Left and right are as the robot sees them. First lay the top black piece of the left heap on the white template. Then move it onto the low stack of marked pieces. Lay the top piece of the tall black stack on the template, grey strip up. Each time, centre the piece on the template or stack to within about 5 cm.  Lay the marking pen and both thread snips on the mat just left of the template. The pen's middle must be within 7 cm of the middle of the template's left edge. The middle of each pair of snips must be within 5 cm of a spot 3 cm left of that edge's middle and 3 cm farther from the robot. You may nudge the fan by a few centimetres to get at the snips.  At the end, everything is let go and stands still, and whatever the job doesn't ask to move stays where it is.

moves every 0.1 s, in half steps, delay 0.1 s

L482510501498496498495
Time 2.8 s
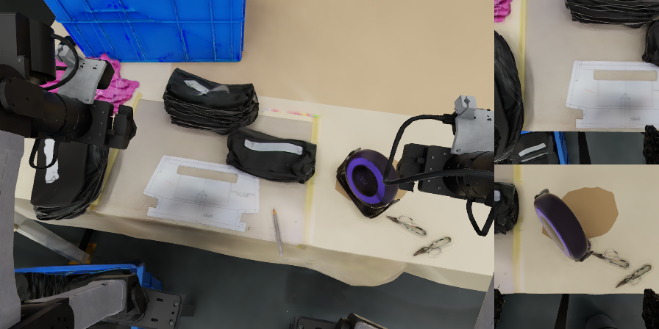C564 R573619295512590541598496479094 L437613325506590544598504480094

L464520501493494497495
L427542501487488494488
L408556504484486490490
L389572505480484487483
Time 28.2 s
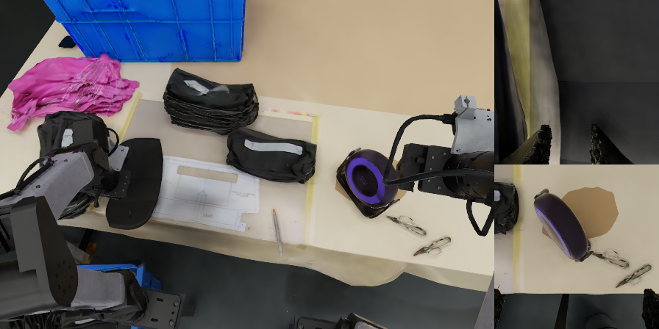C564 R573619295512590541598496479094 L413683322477596514596525488028

L504504497
L506508497
L506510497
L506510497
L506510497498500500472
L506508497498500500472
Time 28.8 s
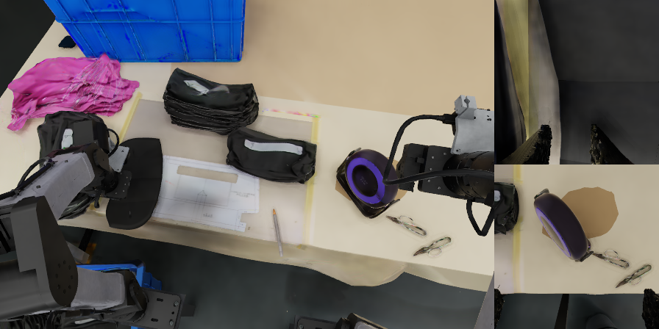C564 R573619295512590541598496479094 L413683322477596515596525488019

L506508497498500500489
L506506497498500498492
L506506497498500498492
L504504497498500498492
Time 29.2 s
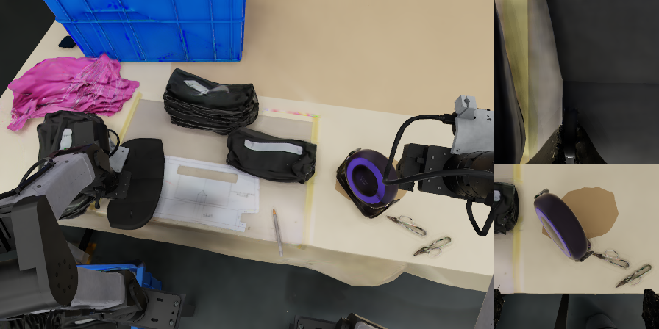C564 R573619295512590541598496479094 L413684322476596514596525489009

L504504497
L504504497
L504504497
L504504497
L504502497
L504502497
L504502497
L504502497
L504502497
L510482499
L516460498498500500492
L522434501
L529410502500498502492
L533392505505496509492
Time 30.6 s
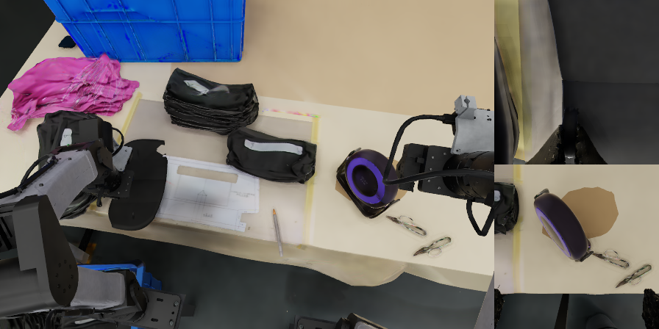C564 R573619295512590541598496479094 L415682322476596512596525487009

L537382505511496517492
L544386499510494523492
L547392493508492527492
L551398492511490533492
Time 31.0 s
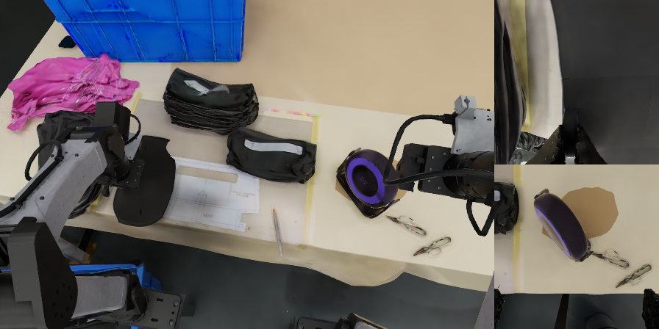C564 R573619295512590541598496479094 L424669324470594515594532485009

L551404490514488538492
L553412490518486542492
L553422490519484544492
L555440492519486546492
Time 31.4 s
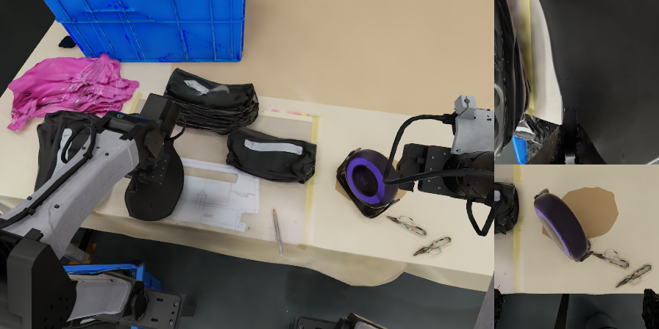C564 R573619295512590541598496479094 L438658325456587520587547486009

L557450491519488544492
L558462493521490543492
L558468497522490541492
L559482499524492537492
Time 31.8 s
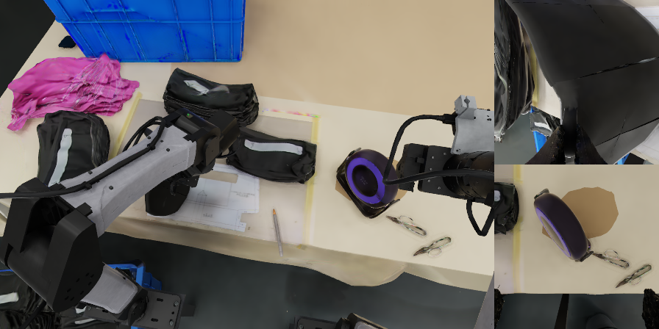C564 R573619295512590541598496479094 L452656324439575525575565488009

L563500501523494529492
L567518504521494519492
L574536507520494509492
L563540505515494506492
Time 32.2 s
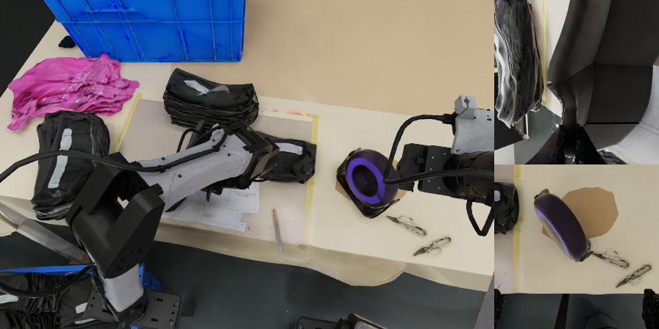C564 R573619295512590541598496479094 L464660323427561531562578491009

L554536506513494504492
L543536506508492501492
L537538506506490499492
L531538503504490497492
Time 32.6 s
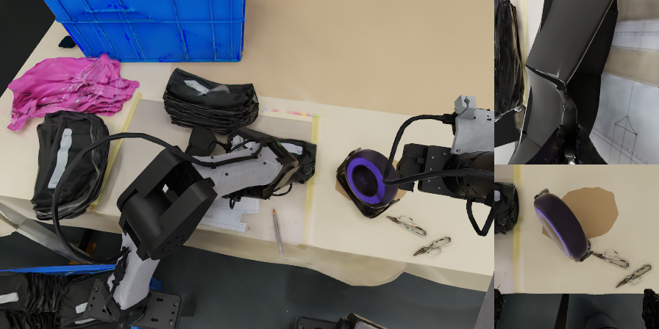C564 R573619295512590541598496479094 L473670324425558531559580495009

L529538504502490498492
L520518501502492498492
L514502502
L510492502
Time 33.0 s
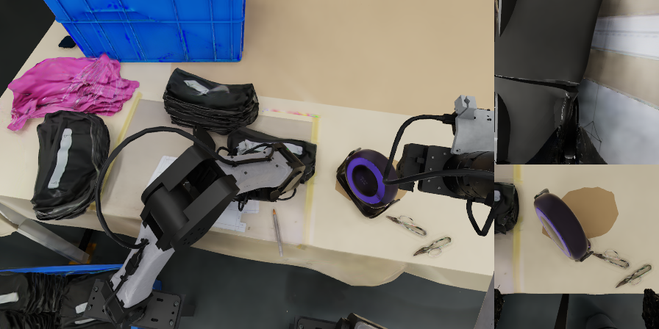C564 R573619295512590541598496479094 L475677324423557529558581497009

L510492502
L508492501
L508492501
L506494499
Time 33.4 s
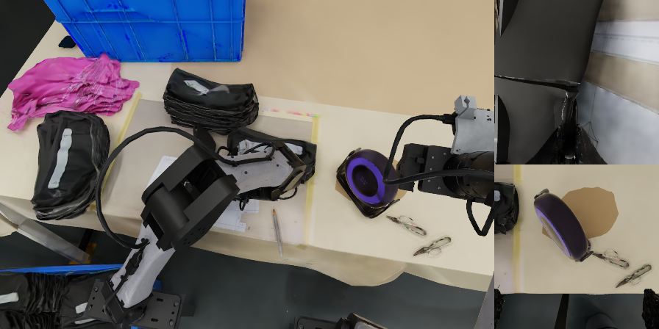C564 R573619295512590541598496479094 L476677324424558529560580499009

L502496498
L497496496
L495496497
L495496497
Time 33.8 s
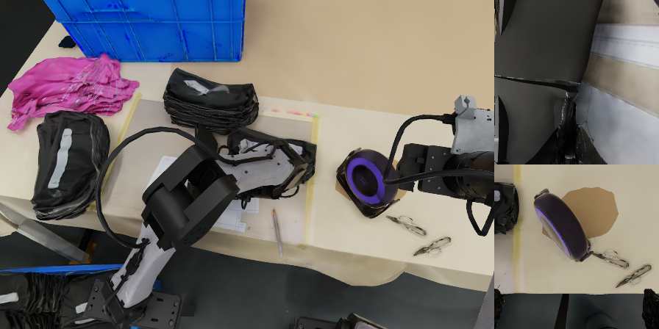C564 R573619295512590541598496479094 L477676324424559528561579499009

L495496497
L498496498
L498496498
L498496498
L498496498
hold
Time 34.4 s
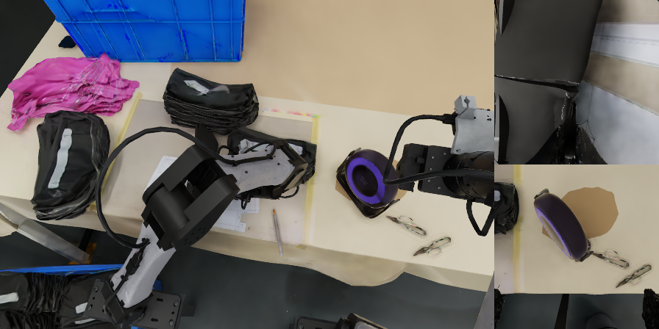C564 R573619295512590541598496479094 L477676324424558528561580499009

hold
hold
hold
hold
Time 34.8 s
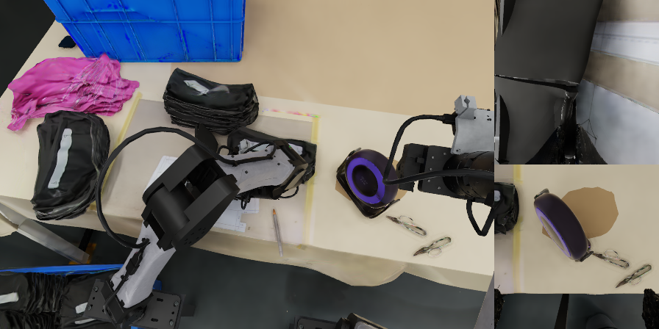C564 R573619295512590541598496479094 L477676324423558528560580499009

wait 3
L504478497499504490492
L509458495499506478492
L507432493497510466492
L505410491497512454492
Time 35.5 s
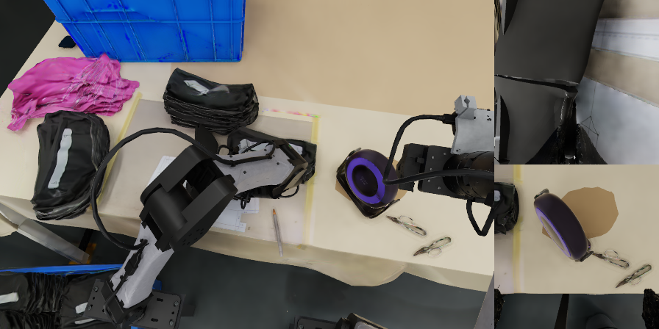C564 R573619295512590541598496479094 L477674323425561527562578497009

L493404493496512448492
L481410497494514448492
L464418501491518451492
L458422504491522451492
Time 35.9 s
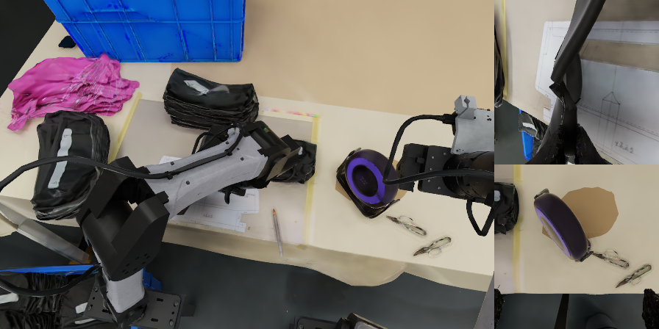C564 R573619295512590541598496479094 L475658321443577529578562491009

L460420506491530453492
L467418509493536453492
L474414516494556460492
L481408523497574464492
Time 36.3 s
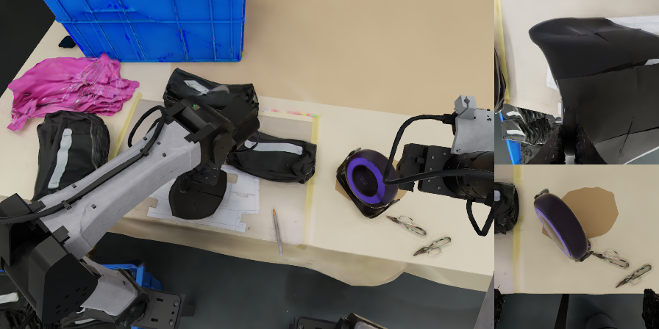C564 R573619295512590541598496479094 L465645320463589527588543480009

L495404533503586467492
L504402542507592469492
L513418545509598480492
L519432546511600490492
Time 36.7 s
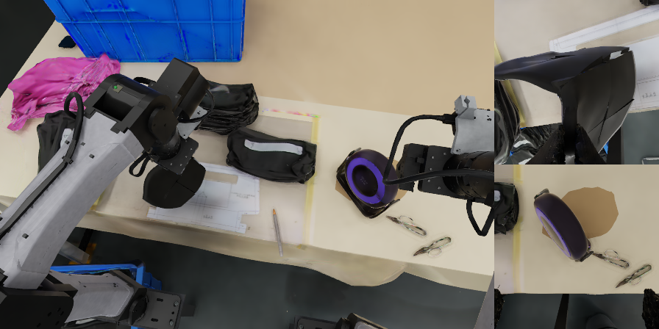C564 R573619295512590541598496479094 L461633323485594530581529449009

L525450545512602498492
L528460550512602502492
L529474558513598508492
L530480562514596510492
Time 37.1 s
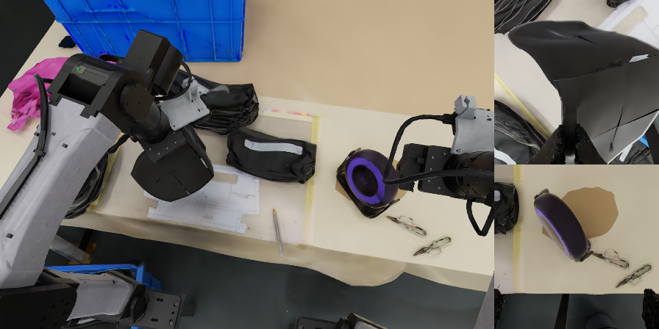C564 R573619295512590541598496479094 L463627326498595531550528418009

L530486564519594515492
L530488566521594517492
L530492566523590519492
L533492572525586518492
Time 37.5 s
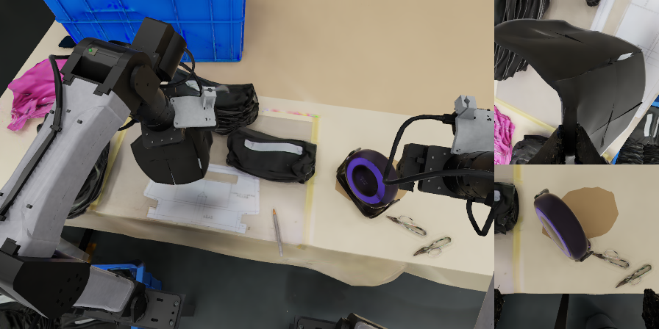C564 R573619295512590541598496479094 L467629330501596529507529404009

L530486562526562508492
L524478555526540500492
L519474546525522494492
L519472544525512492492
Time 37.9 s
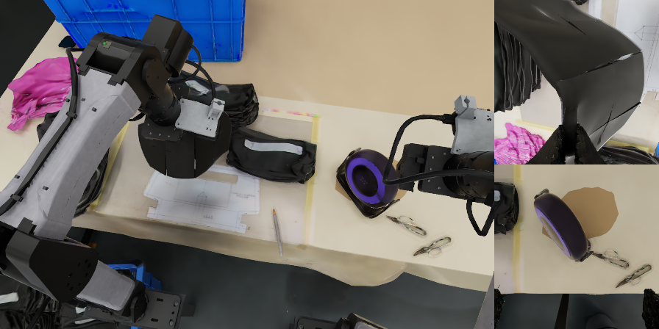C564 R573619295512590541598496479094 L469632332501596528479528406009

L516472542523508490492
L516472540523506490492
L516474536521504491492
L515480530517502491492
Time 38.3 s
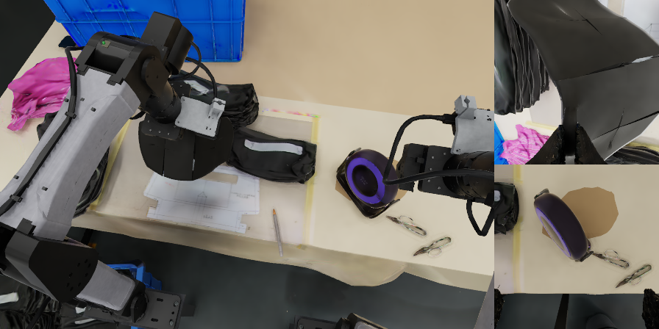C564 R573619295512590541598496479094 L470631334503595532475531408009

L511484523513500492492
L508486515509500495492
L505490507505500495492
L502492502
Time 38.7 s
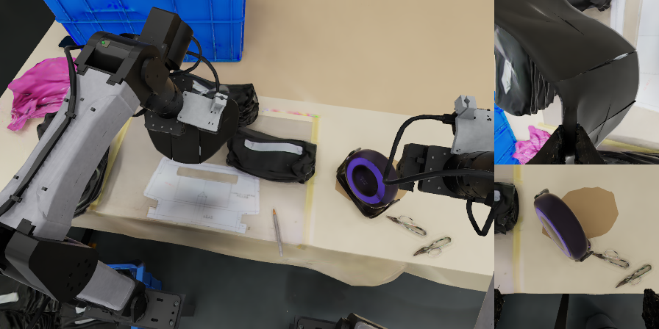C564 R573619295512590541598496479094 L471629337506593537475537410009

L500496498
L497496496
L497496496
L497496496
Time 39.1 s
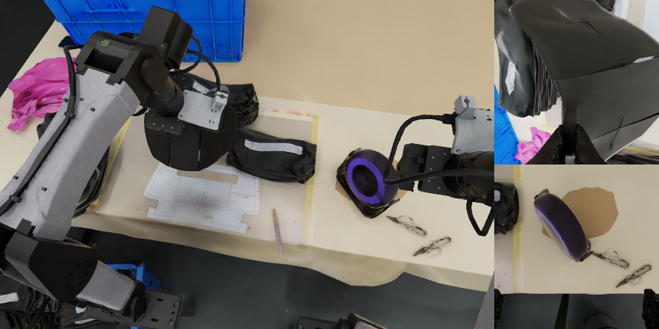C564 R573619295512590541598496479094 L472629337507593537475538411009

L497496496
L497498496
L498498498
hold
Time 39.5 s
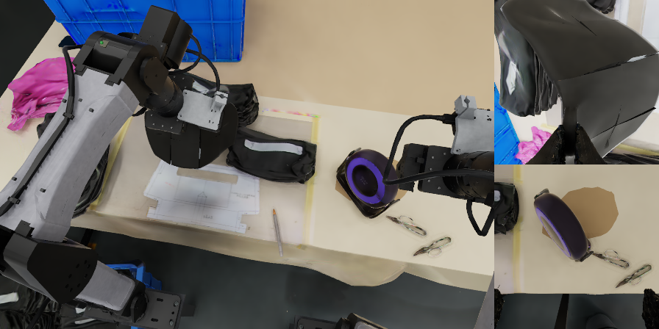C564 R573619295512590541598496479094 L472628337507592538475538411009

hold
hold
hold
hold
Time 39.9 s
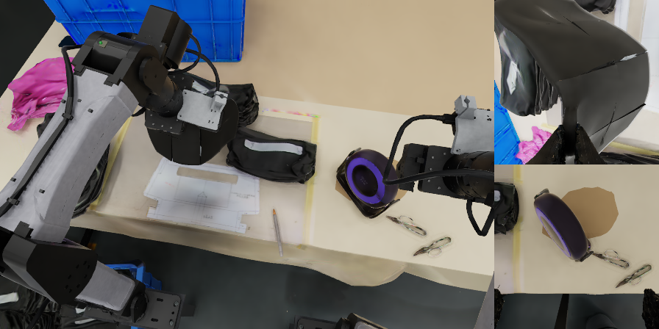C564 R573619295512590541598496479094 L472628337507592538475538411009

hold
hold
hold
hold
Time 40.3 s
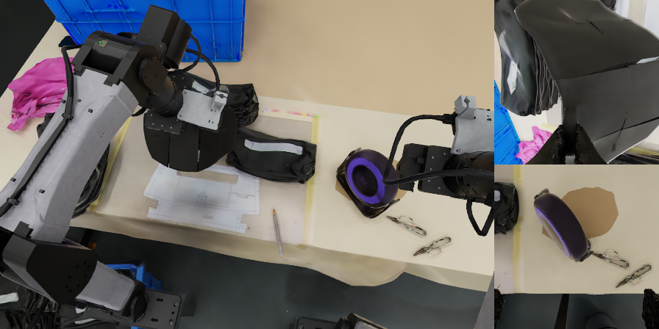C564 R573619295512590541598496479094 L472628337507592538475538411009

hold
hold
hold
hold
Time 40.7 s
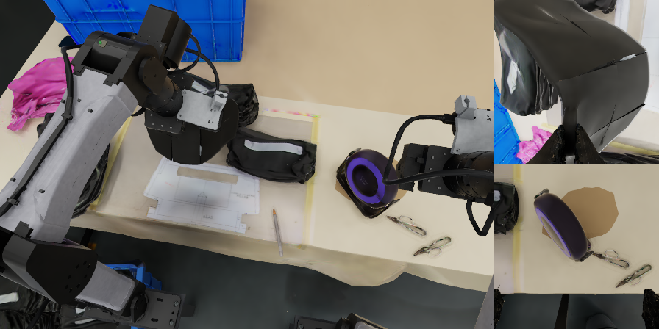C564 R573619295512590541598496479094 L472628337507592538475538411009

hold
hold
hold
hold
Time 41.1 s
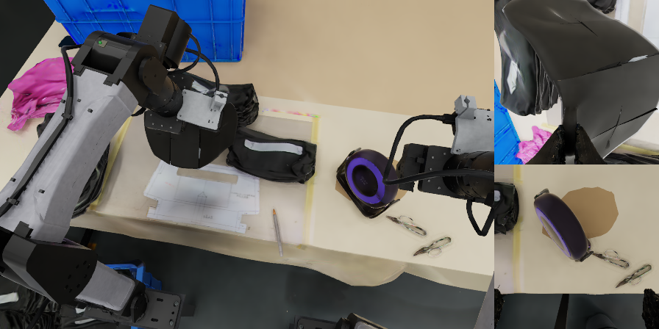C564 R573619295512590541598496479094 L472628337507592538475538411009

hold
hold
hold
hold
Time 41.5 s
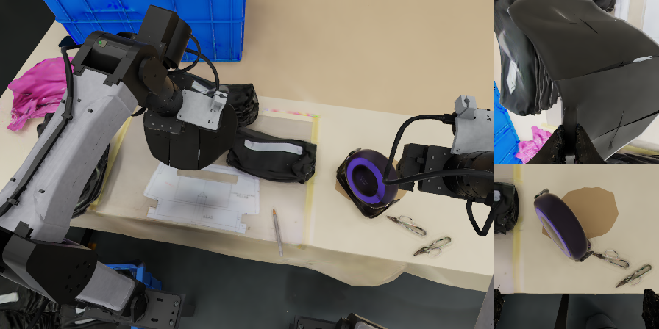C564 R573619295512590541598496479094 L472628337507592538475538411009

hold
hold
hold
hold
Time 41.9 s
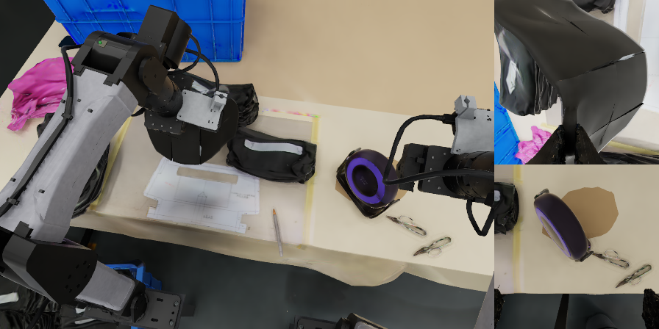C564 R573619295512590541598496479094 L472628337507592538475538411009

hold
hold
hold
hold
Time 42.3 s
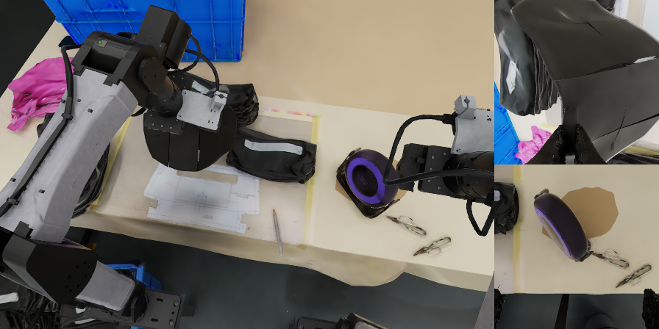C564 R573619295512590541598496479094 L472628337507592538475538411009

hold
hold
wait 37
L488518514
L478534528
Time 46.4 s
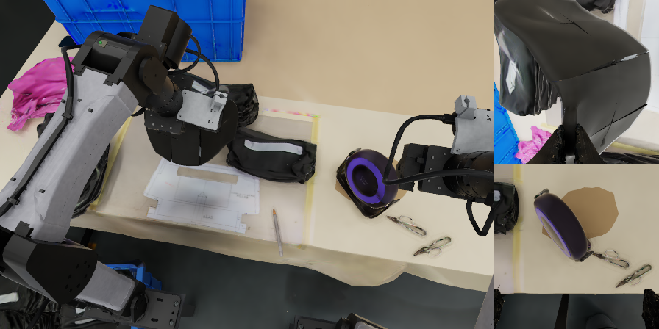C564 R573619295512590541598496479094 L472628337507592537475538411009

L468558541
L469578549498504500492
L481584545
L490578540504506497492
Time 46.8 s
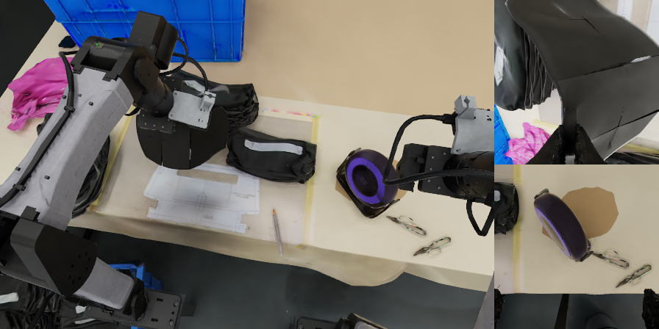C564 R573619295512590541598496479094 L465636342504594535478535409009

L498574529508506497492
L501572522510506497492
L501562504512502496492
L500546488515500494492
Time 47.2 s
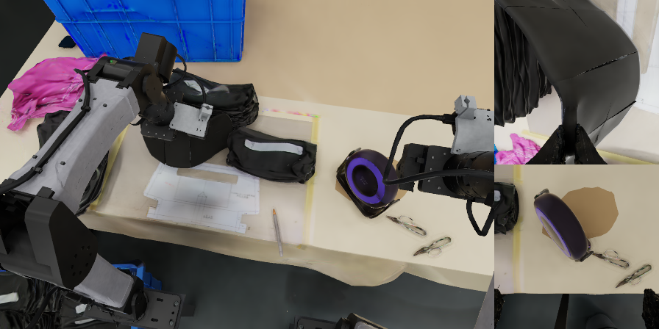C564 R573619295512590541598496479094 L462650344504594533477533409009

L499522470519496493492
L499510454519494493492
L499510441513488494492
L494508436512482496492
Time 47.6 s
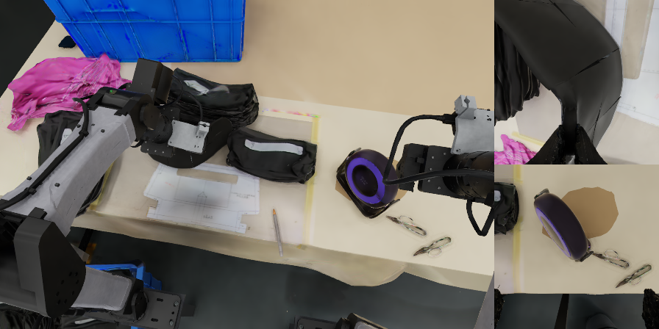C564 R573619295512590541598496479094 L461655339505592539479539410009

L497506430510480499492
L497508426510478500492
L499512425510476500492
L499514427510476500492
